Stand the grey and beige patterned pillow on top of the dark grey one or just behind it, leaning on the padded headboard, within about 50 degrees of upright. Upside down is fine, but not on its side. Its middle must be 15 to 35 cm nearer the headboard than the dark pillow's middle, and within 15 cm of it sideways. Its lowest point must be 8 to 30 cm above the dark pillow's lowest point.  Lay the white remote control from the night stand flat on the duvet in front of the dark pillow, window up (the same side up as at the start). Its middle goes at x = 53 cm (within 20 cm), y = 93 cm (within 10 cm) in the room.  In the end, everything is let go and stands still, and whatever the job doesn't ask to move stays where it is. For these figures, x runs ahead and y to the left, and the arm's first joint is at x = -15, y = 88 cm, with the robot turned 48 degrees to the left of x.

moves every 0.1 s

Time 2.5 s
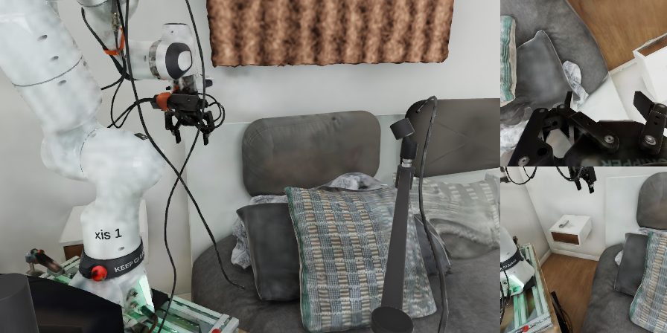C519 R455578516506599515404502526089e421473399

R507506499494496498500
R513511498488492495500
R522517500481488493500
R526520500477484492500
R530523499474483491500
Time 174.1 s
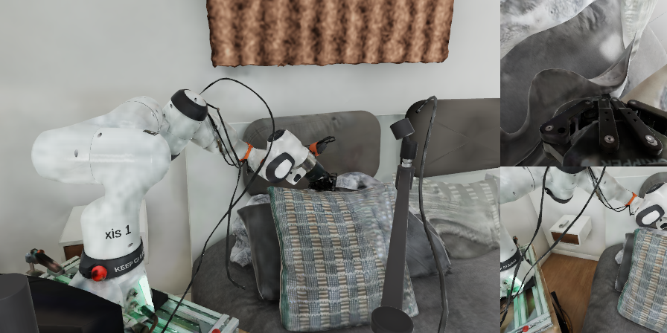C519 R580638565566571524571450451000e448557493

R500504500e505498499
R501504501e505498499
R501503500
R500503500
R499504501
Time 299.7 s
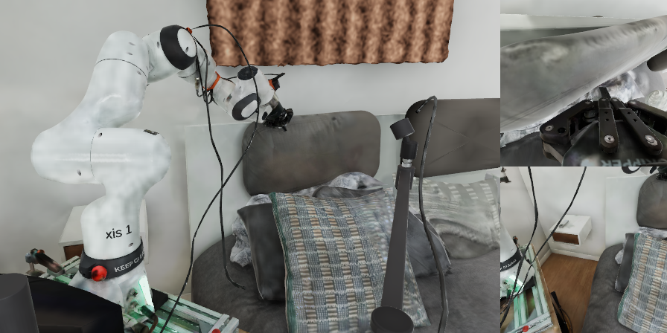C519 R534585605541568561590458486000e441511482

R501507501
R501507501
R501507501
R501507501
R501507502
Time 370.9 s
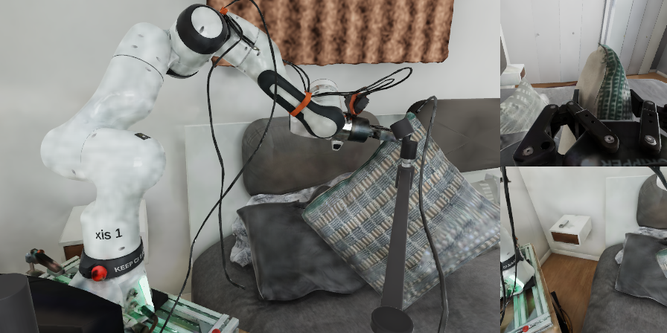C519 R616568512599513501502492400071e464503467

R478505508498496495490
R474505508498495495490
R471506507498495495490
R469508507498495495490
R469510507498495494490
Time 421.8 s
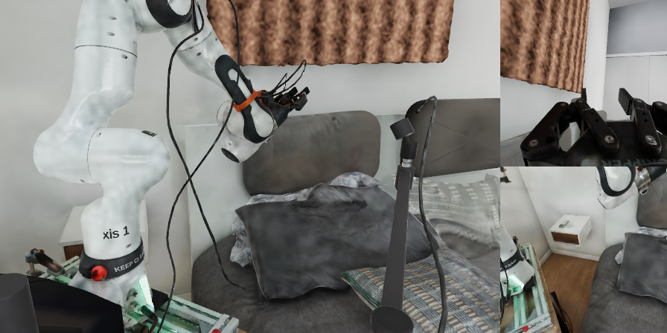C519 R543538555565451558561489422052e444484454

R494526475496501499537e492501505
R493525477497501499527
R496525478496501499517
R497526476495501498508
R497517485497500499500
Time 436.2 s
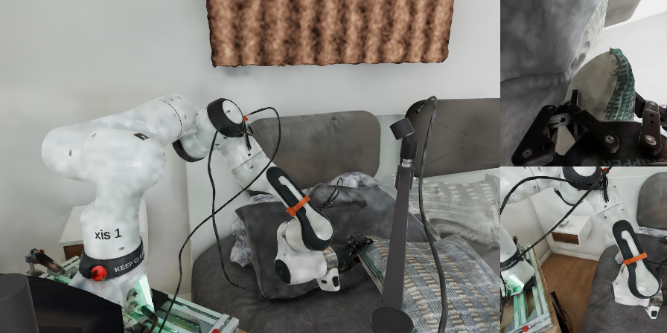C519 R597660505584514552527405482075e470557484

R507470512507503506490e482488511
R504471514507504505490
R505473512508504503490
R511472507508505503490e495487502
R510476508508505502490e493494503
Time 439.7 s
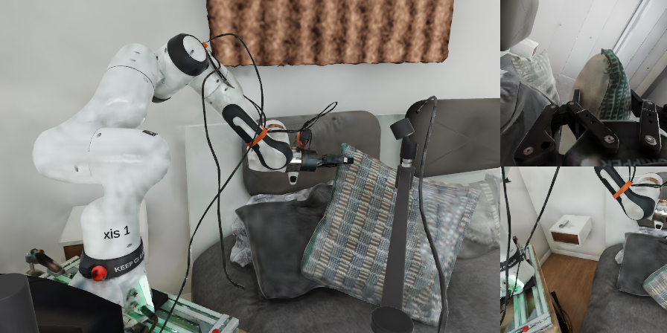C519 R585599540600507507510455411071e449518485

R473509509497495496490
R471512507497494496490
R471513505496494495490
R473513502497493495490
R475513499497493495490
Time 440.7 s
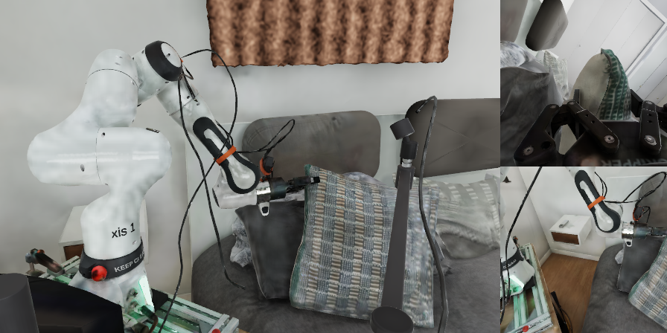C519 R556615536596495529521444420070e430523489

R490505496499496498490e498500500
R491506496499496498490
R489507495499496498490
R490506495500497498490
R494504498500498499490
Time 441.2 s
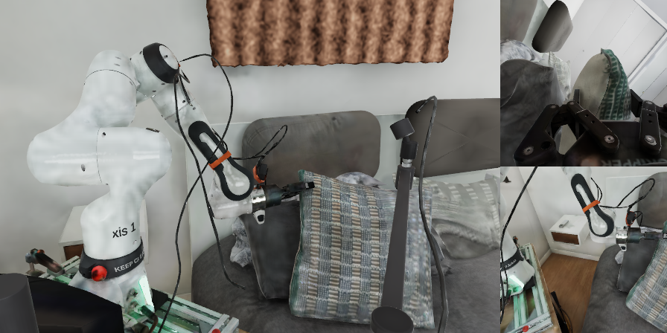C519 R551618533594493534523442422070e427524489

R494504498499497499490
R495504499
R496503498
R497503499500498499490
R498503499
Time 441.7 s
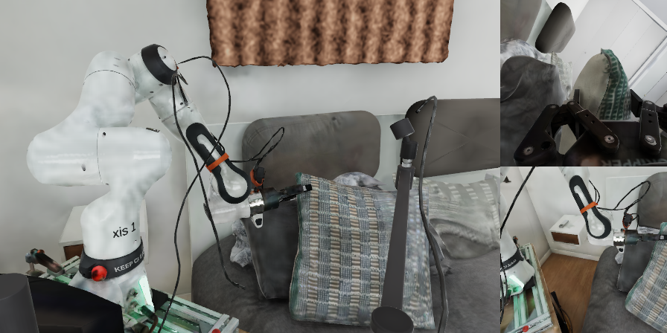C519 R549620531593492536525441423070e426525490

R497503499
R497503499500499499490
R497502500
hold
hold
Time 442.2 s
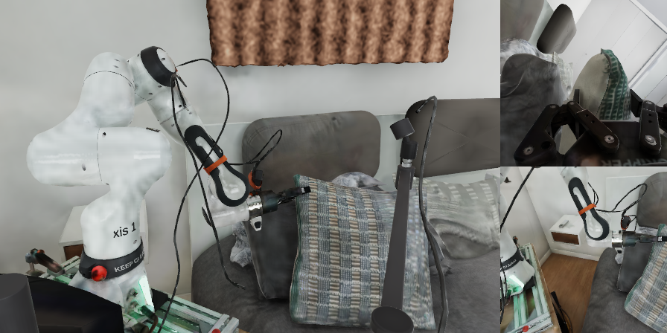C519 R548621530592491537525440424070e425526490

R501499502
R501499502
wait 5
R502499502
R504498503501501500490
R507497505
R508497505500502501490
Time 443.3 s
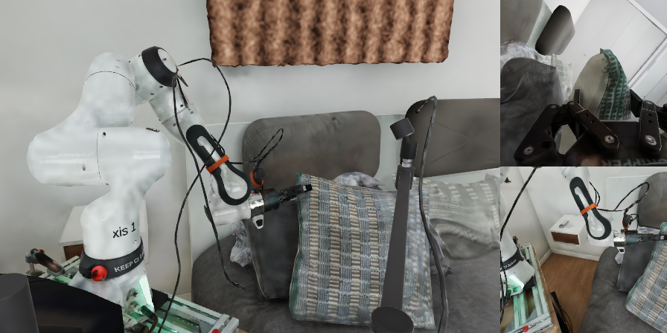C519 R549620532593490537524441423070e426526490

R510495506501504502490
R513493507501505502490
R517490509501506502490
R519489510502506502490
R522487510502506502490
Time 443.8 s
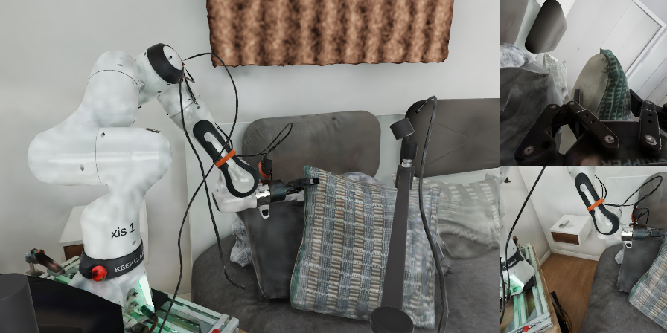C519 R557615537596492528519445419070e431524489

R524486509502506503490
R525484507503507503490
R525484506503507503490
R523485503503506503490
R523484500503506503490
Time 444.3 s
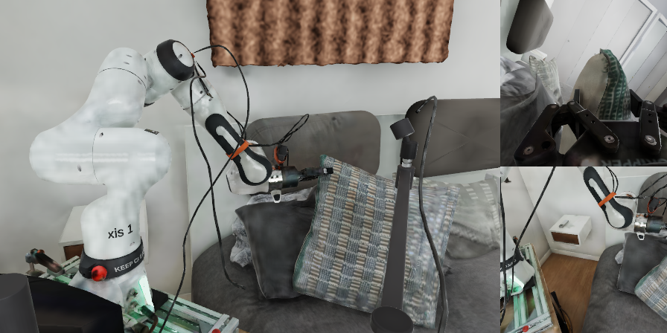C519 R570607541599495517512450414069e439521488

R522481499504506504490
R521480500505505504490
R517480500505505504490
R514481501505504504490
R509483502504503503490
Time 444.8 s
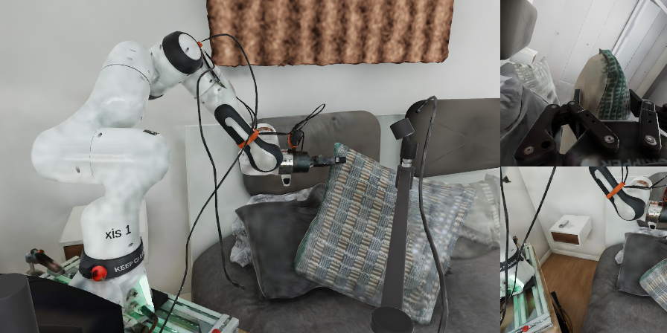C519 R579597540600500508507458409069e445517485

R506484501504502503490
R500487500503502502490
R496488501503501502490
R490488500503500501490
R486488499504499501490
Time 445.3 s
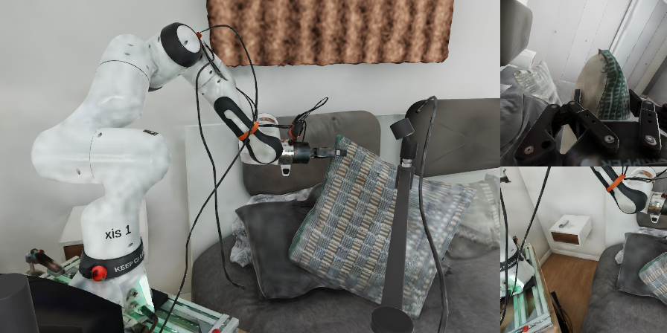C519 R578590541600504505506465406069e445511481

R485490498503498501490
R486493497502497501490
R488497496501496500490
R488500496500496499490
R484504498499496498490
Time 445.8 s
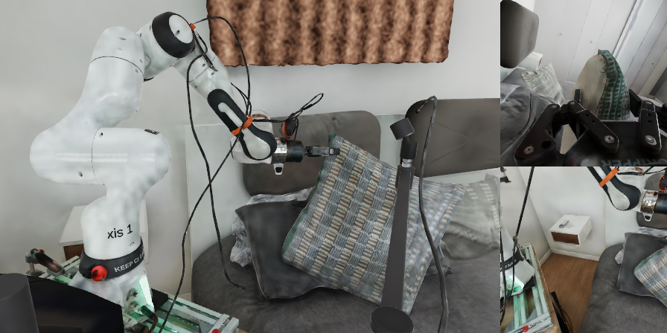C519 R572589539599504511511467406068e441506479

R480506498499496497490
R476508498498495497490
R475510498498494497490
R474511498498494496490
R474512498498494496490
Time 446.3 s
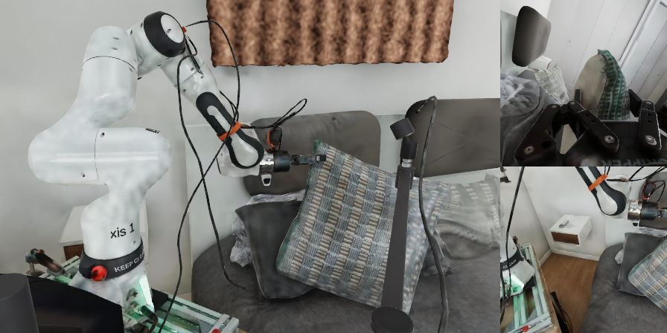C519 R560595538598499519518463409068e434506479

R474514498497495496490e490502502
R474515498498495496490
R475515496498495496490
R474516496498494496490
R474516495498494496490
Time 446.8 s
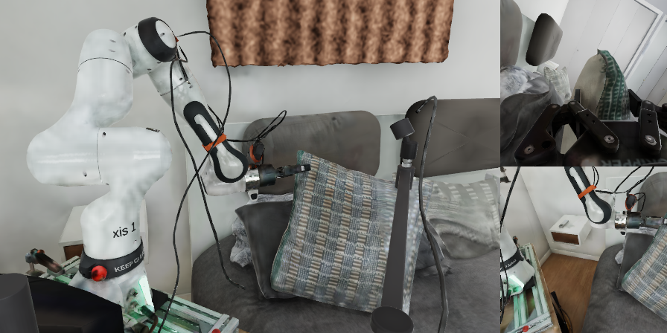C519 R547603535596493529523457413068e428509482

R475516494499494496490
R476517493498494496490
R476518493498494496490
R477518492498494497490
R478517492497494497490
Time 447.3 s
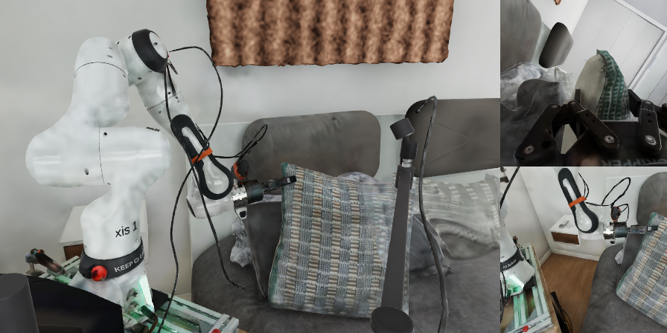C519 R534612532591487539528451417068e421515485

R488510495498497499490
R490509495499497498490
R490510495499497498490
R487512494498497498490
R489509495498497499490
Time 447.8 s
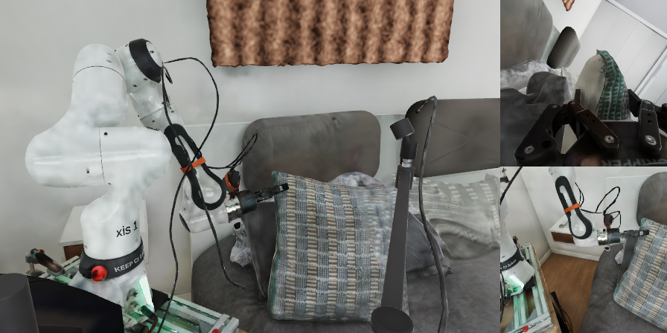C519 R528617529588485544531447421068e417520487

R493505496
R493506496499498499490
R494505497
R495505497499499499490
R496504497500499499490
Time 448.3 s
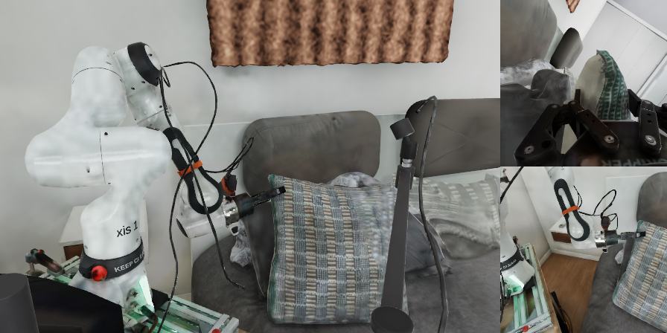C519 R525619528587485547532445423068e415522487

R496504497
R496504496500499500490e501501501
R496504497499499500490
R497502497
R499501498
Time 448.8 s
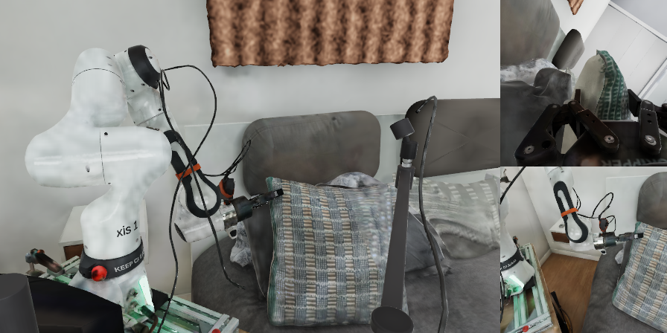C519 R524621527586484549533444424068e414524488

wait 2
R498502499
R496503499499499500490
R494506500499499499490
R493507500499499498490
R493508500499499498490
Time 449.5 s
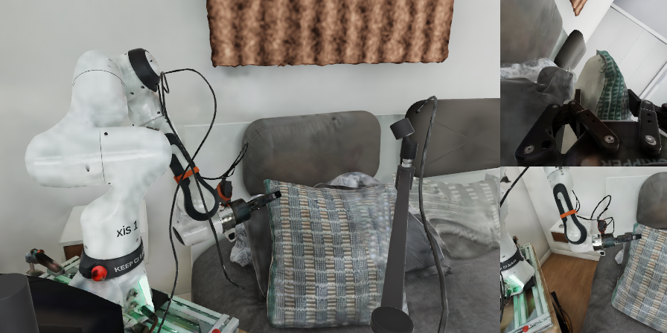C519 R522623527585484550533443425067e414526489

R492508500499498498490
R493507500499498499490
R494506500499499499490
R495505500
R495505500499499499490
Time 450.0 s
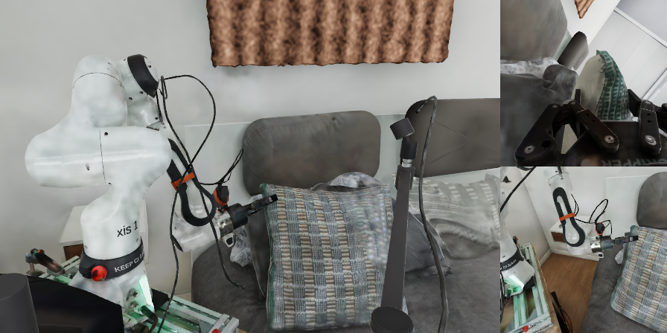C519 R519627527583483552534440427067e412529489

R494505499
R495504499
R496502499499500499490
R497503500
R498502500499499499521
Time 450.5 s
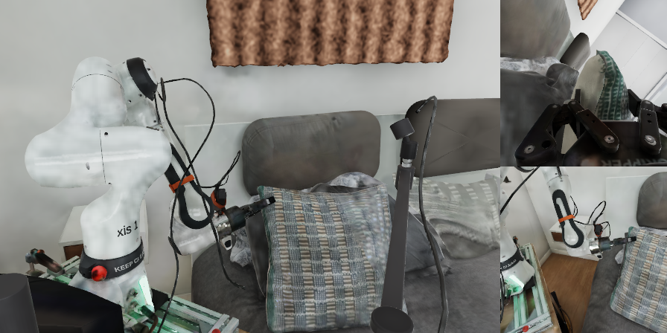C519 R517628527583483554534439429067e411531490

R499501499500500499521
R500500499500500500521
R500501499500500501513
R499502499
R499502499
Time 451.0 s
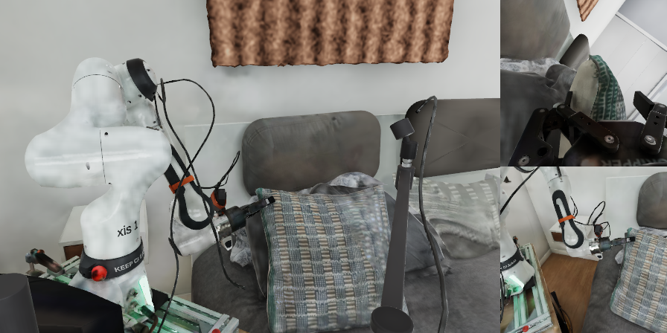C519 R517628526582482554534439429088e411531490

R499502500
hold
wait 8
R500502500499503499500
R499504500498505499500
R498504500498506499500
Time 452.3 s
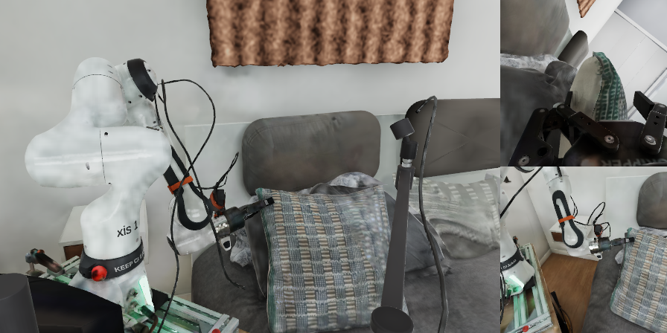C519 R517629526584483551531437429088e411531490

R498504500498506499500
R499504499498506499500
R499505501498506499500
R499504500498506499500
R499504500498506499500
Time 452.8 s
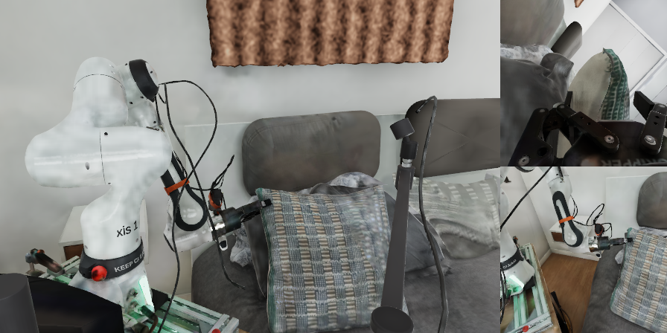C519 R516631526588484544523434428088e412531490

R499505500498506499500
R499505500498506499500
R499504499498503499500
R499502499
hold
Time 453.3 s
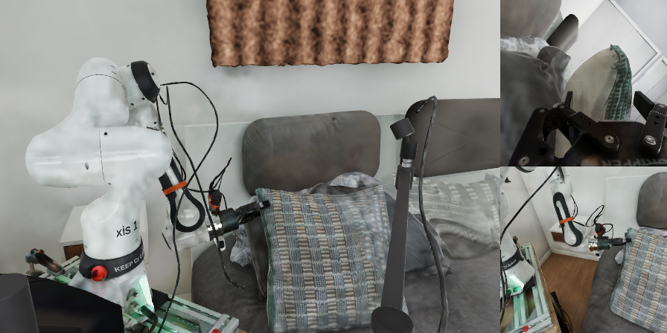C519 R516633526591484538518432429088e412532490

hold
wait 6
R505499501
R509497503
R510497504
R508499504
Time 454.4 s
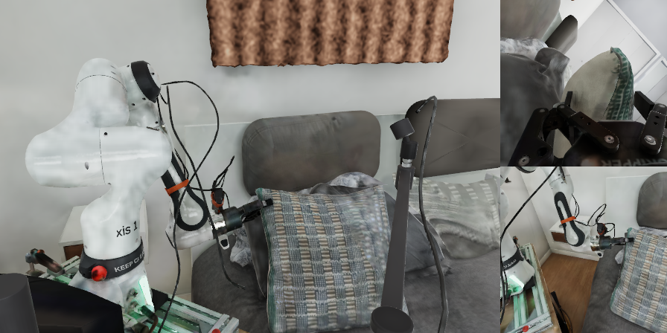C519 R518632527591483538517432429088e413532490

R506499503
R507499503
R508499503
R508498502
R506499501
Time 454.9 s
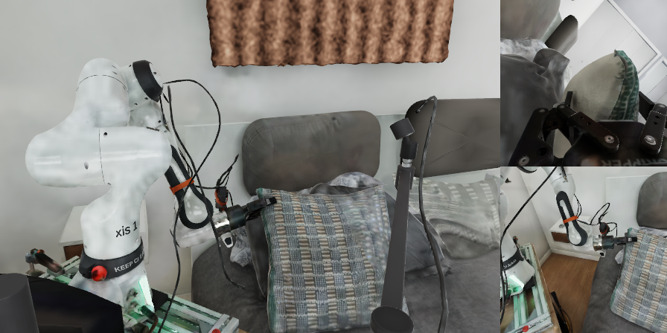C519 R521631529591483538518432429088e414532491

R502500500
hold
hold
hold
R501500500500500501460
R501500500500500501460
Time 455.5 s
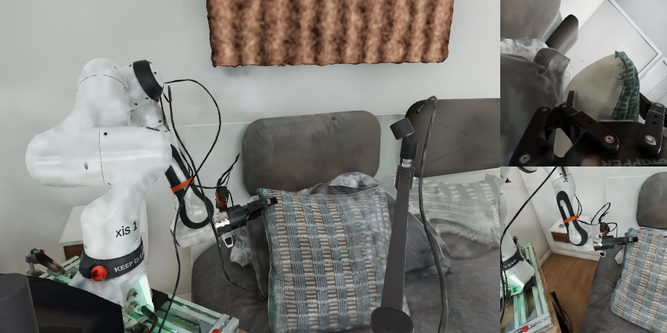C519 R522631529591484539518432429081e415532491

R501499499500501500460
R500499500500500500460
R500499500500500500460
R500499500500500500460
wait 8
R500497496501500500490
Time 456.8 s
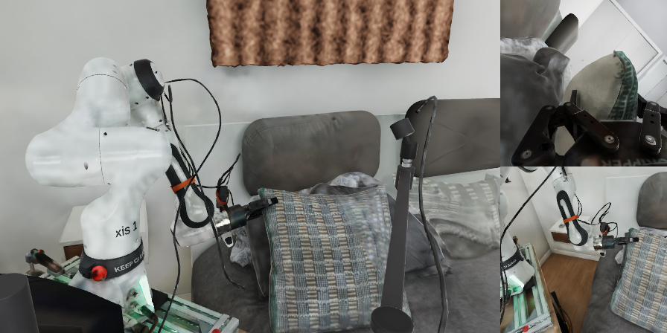C519 R522631529591484538518432429077e415531491

R500494493502500500490
R500491489504500500490
R501490487504500500490
R502487482506500500490
R503484477508500501490
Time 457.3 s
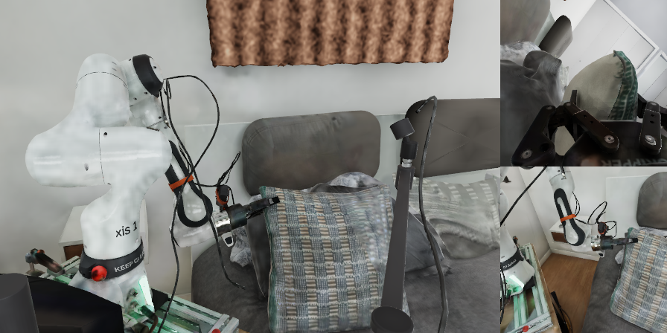C519 R523626521591482537519438424077e415527489

R505479471510500501490
R507476467512501502490
R510475466513502503490
R512474466514503503490
R515474469514504504490
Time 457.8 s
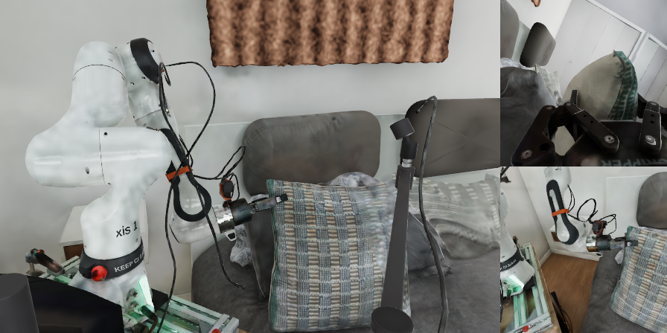C519 R528613504593479528518458411077e417517485

R518475470513505504490
R521475475513506505490
R523475477512506506490
R526474481511507506490
R527473483511508507490
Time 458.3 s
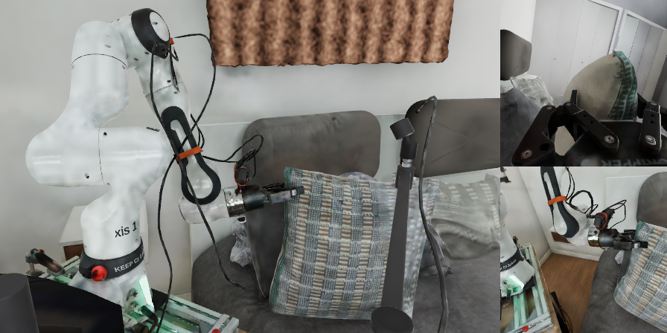C519 R538601493597482514511479403077e425502477

R531473488510508508490
R533473491509508508490
R536473495508509509490
R538473500507510509490
R541473503506509510490
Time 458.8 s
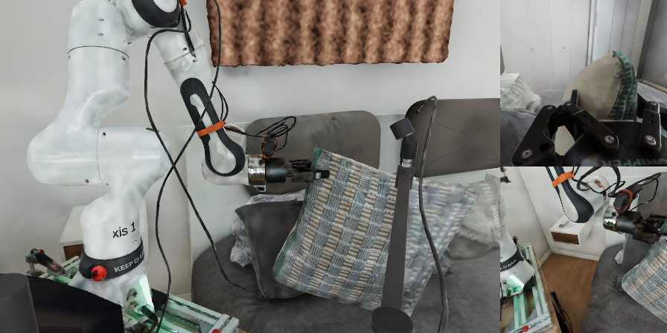C519 R558585488600499494494496400076e437486458

R544474502505509510490
R539479503504508509490
R534482504503506508490
R529485504502505507490
R532486501503505507490
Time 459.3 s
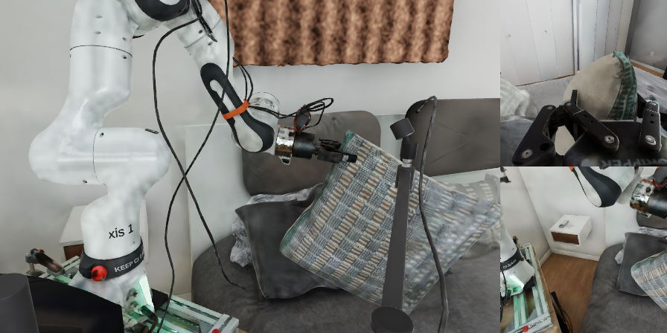C519 R576575488597515481481499402076e445483452

R534486500503504508490
R533487501503504508490e514504500
R533488500502503508490
R534489498502502507490
R534490497503501507490
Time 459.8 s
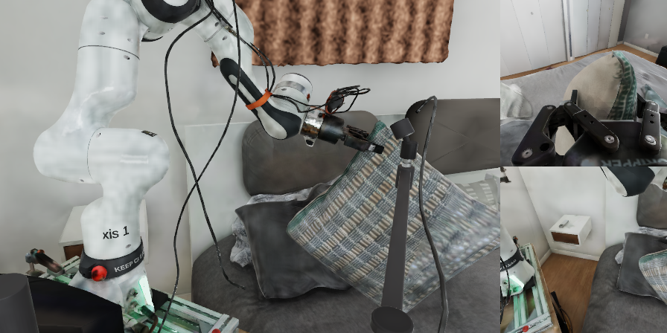C519 R593569486593529476475499403076e452484451

R534489497503500508490
R534487498503499508490
R529488498503499506490
R528488498502500506490
R528487499502500506490
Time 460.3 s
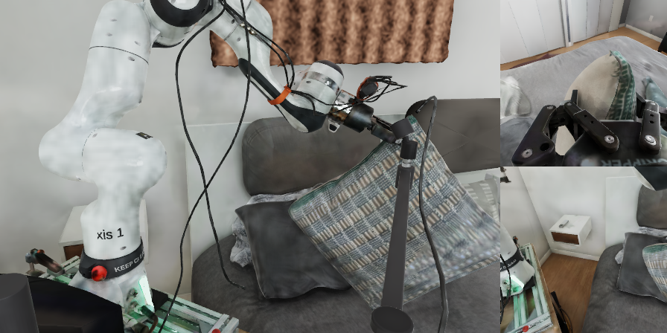C519 R608565482587543477475499403075e459487451

R528483501502499504490
R523484502
R514483507
R511480511
R508473517
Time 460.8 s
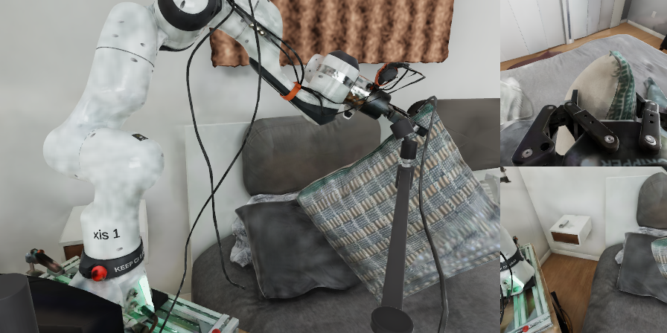C519 R616556483586545478475499403075e463489450

R505470519501497500490
R500465526501494499490
R498461530501492499490
R495460535501491498490
R493460539501490498490
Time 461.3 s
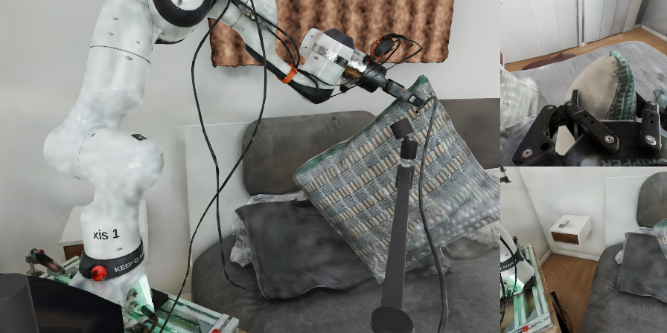C519 R615541494588545486485500401075e461486447

R491461541501489498490
R490462541502489499490
R490463542502489498490
R490464543501489498490
R490466544501489498490
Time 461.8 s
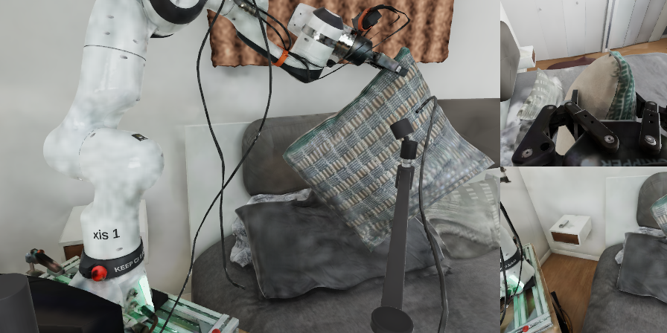C519 R607521517590543506506500400075e458484445

R489466545502489499490
R489467546502490498490
R490468546502490498490
R492474542502492498490
R494479537502493499490
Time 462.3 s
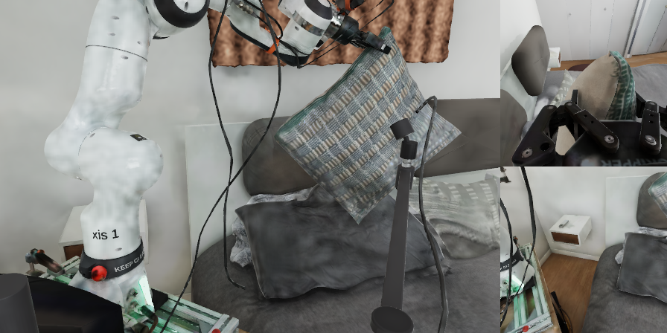C519 R601509536589542520521502402075e458484447

R495480532502494498490
R494479533502494498490
R493480536502494498490
R493483536502494499490
R493483536502495499490
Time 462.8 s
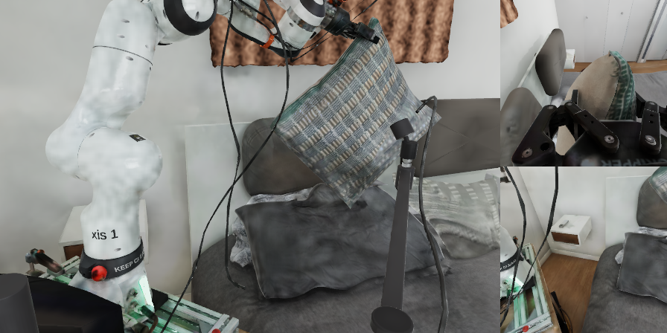C519 R596501554586540530532503405075e460488452

R494483535501495499490
R494484536501496498490
R493486537502496498490
R493487537502496498490
R494489532502497499490
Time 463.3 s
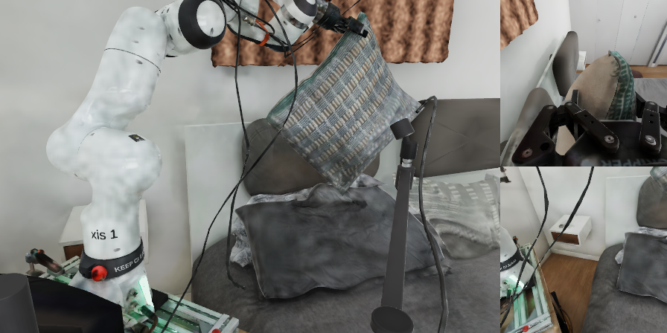C519 R591496571585540536538503408075e464495459

R496490528
R496491525502498499490
R496492524502498499490
R498493515
R499494512
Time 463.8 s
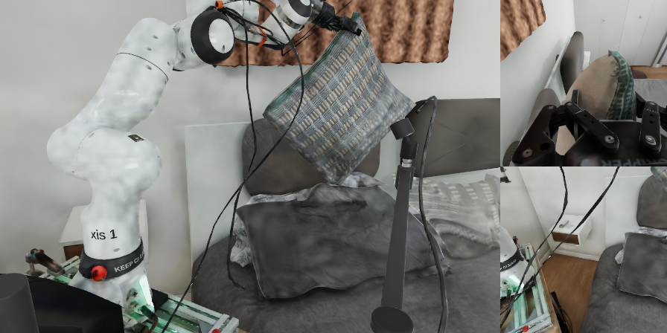C519 R589495580584540537539503408075e467503466

R497494512
R496495514
R497495512
R498494509
R497494508
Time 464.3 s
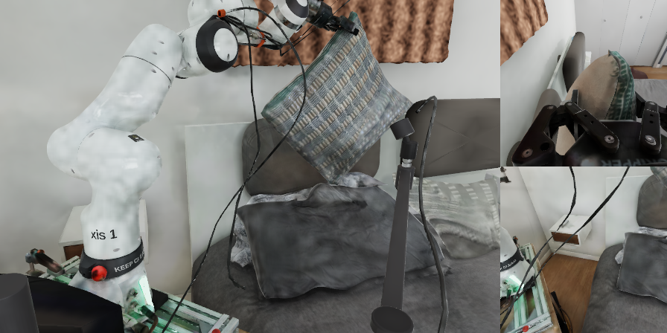C519 R587495584584540537539503408075e469508468

R496495509
R496496510
R497496509
R498495506
R499494503
